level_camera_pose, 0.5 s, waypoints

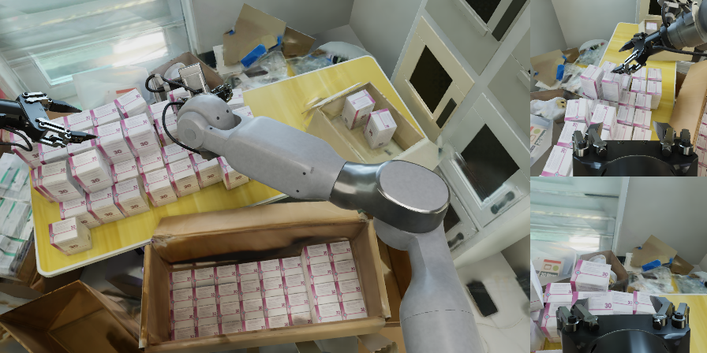R -145 784 627, -15 66 73, 94 -13 30, 83. L -348 663 460, 55 74 38, 57 0 -82, 72. Camera 997, 0 89 46, 100 0 0
R464696407485566573594487530083 L413666365555574538557500418072

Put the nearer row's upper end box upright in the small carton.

R456695400477572565594499534084
